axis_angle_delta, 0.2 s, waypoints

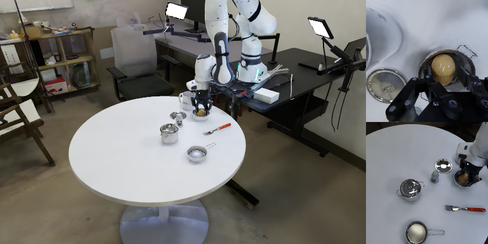R 375 7 32, 0 0 -100, -41 91 0, 52. Camera 1220 1002 799, -49 -69 -54, -81 58 0

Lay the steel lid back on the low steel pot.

position: 0.8 -0.8 4.2; rotation: 0.00 0.00 -1.00 5.6
